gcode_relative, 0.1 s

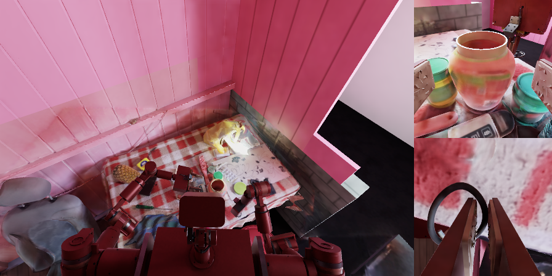R 344 -195 42, 5 5 -100, 71 -70 0, 7. L 456 41 142, -8 -97 -23, -100 8 0, 73. Camera -80 -17 1224, 63 2 -78, 3 -100 0

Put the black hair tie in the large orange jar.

T1 G91 G1 X0.3 Y0.0 Z6.8 A0.0 B0.0 C0.0 S0.0
T2 G91 G1 X0.0 Y0.0 Z0.0 A0.0 B0.0 C0.0 S74.0
